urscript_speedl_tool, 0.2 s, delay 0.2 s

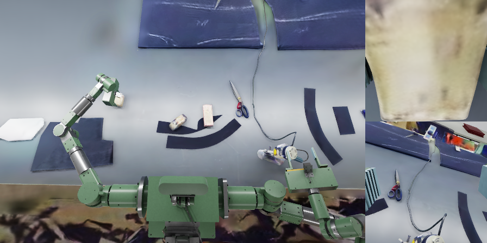R 474 860 125, 2 34 94, 95 -31 9, 86. L -426 1279 532, 0 100 -1, -17 -1 -99, 76. Camera 1308, 0 96 29, 100 0 0

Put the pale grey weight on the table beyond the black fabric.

speedl(in_tool([0.000, 0.000, 0.000, 0.00, 0.00, 0.00]), a=5) # right
rq_move(0) # right
speedl(in_tool([0.001, -0.004, -0.003, 0.00, 0.00, 0.00]), a=5) # left
rq_move(152) # left
